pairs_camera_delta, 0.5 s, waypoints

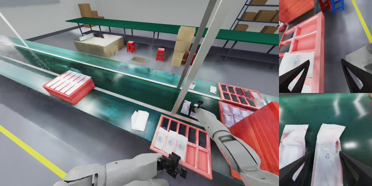R 602 183 1020, 33 13 94, 86 36 -35, 79. L 281 522 680, 75 47 47, -38 88 -27, 88. Base. Camera 883, 0 -69 -72

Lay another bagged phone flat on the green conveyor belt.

R: position x=-1 y=-9 z=+1 rotation rx=+0.9 ry=-0.2 rz=-0.2 grip=+1 | L: position x=+0 y=+0 z=+0 grip=+1 | base forward=+0 left=+0 turn_left=+0.0
